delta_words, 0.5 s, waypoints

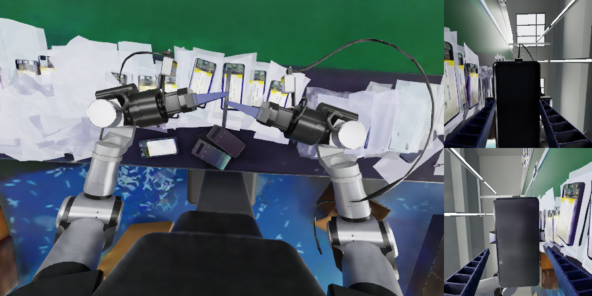R 17 499 -3, -93 2 36, 2 100 0, 89. L 1 500 19, 97 1 24, 1 -100 0, 63. Camera 716, -1 97 -23, 100 1 0

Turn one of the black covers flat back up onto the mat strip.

R left 4 away 3 tipaway 0 close 37 L right 0 tipaway 0 close 11
